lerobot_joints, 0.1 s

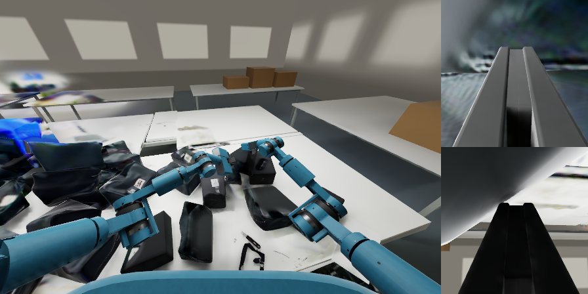R joints 157 -100 55 43 19 -50 13, 828 -165 236, 77 31 -56, -38 93 0, 0. L joints -135 -106 149 -62 -14 50 22, 702 -67 187, 57 -52 -63, -81 -23 -54, 0. Torso joints 269. Base. Camera 56 2 744, 83 0 -56, 0 -100 0
{"right_j1.pos": 157.4, "right_j2.pos": -99.7, "right_j3.pos": 54.5, "right_j4.pos": 43.1, "right_j5.pos": 19.2, "right_j6.pos": -50.0, "right_j7.pos": 12.7, "right_grip.pos": 0, "left_j1.pos": -135.3, "left_j2.pos": -105.6, "left_j3.pos": 148.8, "left_j4.pos": -61.7, "left_j5.pos": -13.7, "left_j6.pos": 49.9, "left_j7.pos": 21.9, "left_grip.pos": 0, "t1.pos": 269.0, "forward.pos": 0.0, "left.pos": 0.0, "turn_left.pos": 0.0}

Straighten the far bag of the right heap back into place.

{"right_j1.pos": 157.2, "right_j2.pos": -98.7, "right_j3.pos": 54.9, "right_j4.pos": 44.2, "right_j5.pos": 19.9, "right_j6.pos": -50.5, "right_j7.pos": 11.9, "right_grip.pos": 0, "left_j1.pos": -135.3, "left_j2.pos": -105.6, "left_j3.pos": 148.8, "left_j4.pos": -61.7, "left_j5.pos": -13.7, "left_j6.pos": 49.9, "left_j7.pos": 21.9, "left_grip.pos": 0, "t1.pos": 269.0, "forward.pos": 0.0, "left.pos": 0.0, "turn_left.pos": 0.0}
